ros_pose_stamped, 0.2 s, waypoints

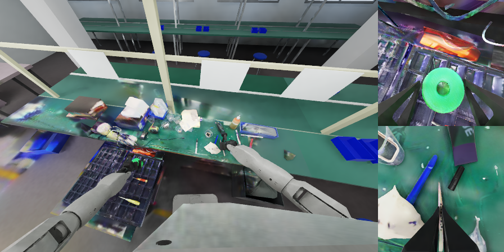R 533 -235 19, 41 4 -91, 9 -100 0, 6. L 422 535 -54, 59 10 -80, 8 -99 -7, 89. Base. Camera 157 62 896, 56 0 -83, -2 -100 -1
right_pose: {position: {x: 0.5329, y: -0.2348, z: 0.0186}, orientation: {x: -0.976, y: -0.046, z: -0.211, w: 0.008}}
right_gripper: {position: 0.0057}
left_pose: {position: {x: 0.4219, y: 0.5353, z: -0.0542}, orientation: {x: -0.948, y: -0.028, z: -0.314, w: 0.044}}
left_gripper: {position: 0.0889}
base: {forward: 0.0000, left: 0.0000, turn_left: 0.000}

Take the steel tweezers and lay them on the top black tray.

right_pose: {position: {x: 0.5330, y: -0.2350, z: 0.0199}, orientation: {x: -0.976, y: -0.046, z: -0.211, w: 0.009}}
right_gripper: {position: 0.0000}
left_pose: {position: {x: 0.4225, y: 0.5335, z: -0.0538}, orientation: {x: -0.948, y: -0.028, z: -0.315, w: 0.044}}
left_gripper: {position: 0.0900}
